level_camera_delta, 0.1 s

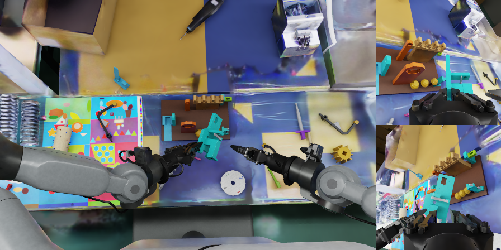R 143 945 188, -69 59 42, 65 76 0, 29. L 35 968 207, 62 60 51, 77 -60 -23, 10. Camera 1135, 0 96 26, 100 0 0

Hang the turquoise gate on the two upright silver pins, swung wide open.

R523504509507492494501 L512490525505509503490
